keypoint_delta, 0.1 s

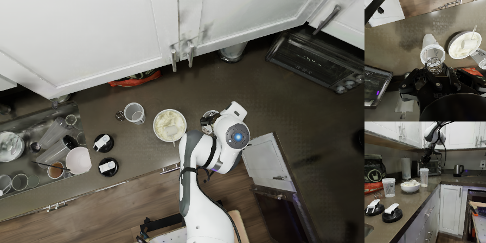R 136 929 217, -5 93 37, -99 -1 -12, 51. Camera 1151, 0 98 21, 100 0 0

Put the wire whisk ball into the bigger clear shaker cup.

R500514500460499497540499506
